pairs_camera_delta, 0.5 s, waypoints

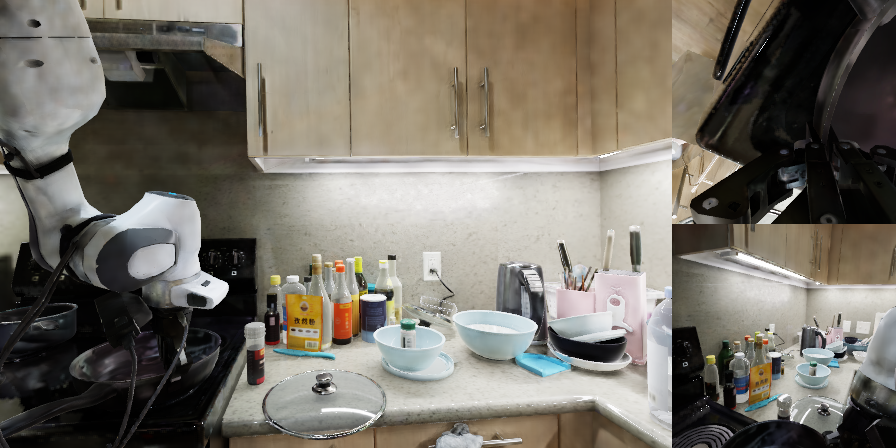R -296 287 589, -10 97 22, -66 -23 71, 5. Camera 387, -2 -100 -1

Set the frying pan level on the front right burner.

position x=+2 y=-3 z=+1 rotation rx=+0.1 ry=+0.0 rz=+0.0 grip=+31
